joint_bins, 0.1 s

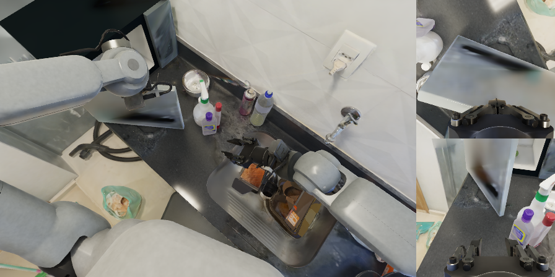R joints -113 -31 77 125 84 -20 -20, 383 11 221, 17 74 -65, 98 -16 6, 42. L joints 69 62 -42 -118 -20 -9 56, 425 331 298, 30 29 -91, -64 77 3, 0. Camera 123 -26 935, 34 14 -93, 37 -93 0

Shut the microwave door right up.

128 128 128 128 128 128 128 119 131 129 128 131 129 129 127 0
